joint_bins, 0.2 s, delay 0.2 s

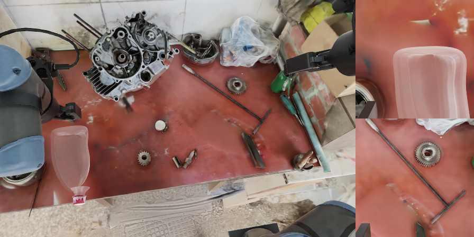R joints -71 -54 -113 -76 82 14, 376 -360 408, 47 0 -88, 2 -100 1, 88. L joints -84 -75 -126 -56 95 4, 420 238 196, 20 11 -97, 4 -99 -10, 88. Camera 94 -1 795, 44 -14 -89, -16 -98 8

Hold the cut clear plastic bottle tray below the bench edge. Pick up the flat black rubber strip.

128 128 128 128 128 128 255 109 117 121 141 140 111 255
